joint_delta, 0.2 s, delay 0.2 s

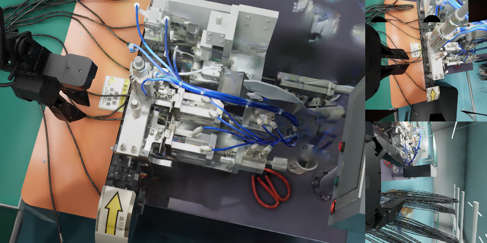R joints 74 -8 -4 -145 -6 -10 3, 271 -235 224, 96 13 -25, 13 -99 0, 108. L joints 78 103 45 -101 28 15 -41, 377 367 48, 10 -26 -96, -99 -16 -6, 16. Camera 164 41 1114, 25 13 -96, 46 -89 0

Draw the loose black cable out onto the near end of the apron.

L525495512417625635639501
